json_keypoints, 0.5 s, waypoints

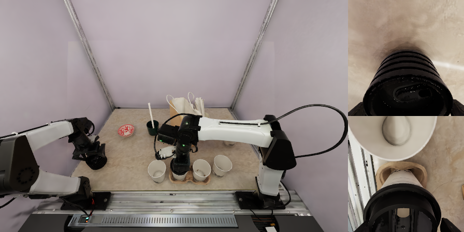R 118 -29 148, 4 9 -99, 100 0 4, 76. L 189 441 77, -1 0 -100, 21 -98 0, 94. Camera -155 -4 663, 77 0 -64, 0 -100 0
{"right": {"points": [112.6, -40.1, 267.7, 69.3, -28.6, 146.4, 165.7, -29.0, 150.3]}, "left": {"points": [190.2, 440.5, 197.4, 201.0, 385.1, 77.2, 176.9, 496.2, 77.6]}}

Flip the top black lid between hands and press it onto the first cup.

{"right": {"points": [114.2, -35.5, 242.2, 73.5, -31.8, 121.5, 159.0, -32.0, 123.0]}, "left": {"points": [190.3, 440.6, 197.1, 201.0, 385.1, 76.7, 176.6, 497.1, 77.5]}}
